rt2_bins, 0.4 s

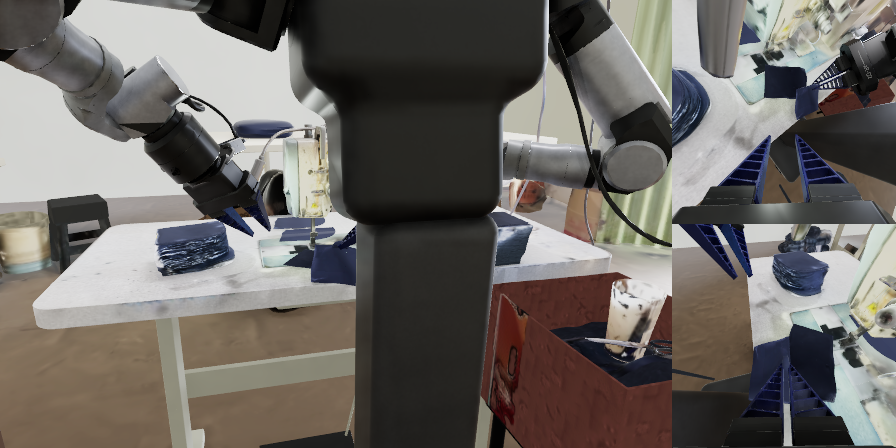R 164 50 58, 19 79 -58, 97 -22 2, 9. L 127 213 112, 31 -58 -75, -55 -76 36, 38. Camera -610 235 331, 94 -21 -28, -22 -98 0

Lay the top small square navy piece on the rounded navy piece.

0 145 127 122 125 113 119 255 128 128 128 128 128 128 160
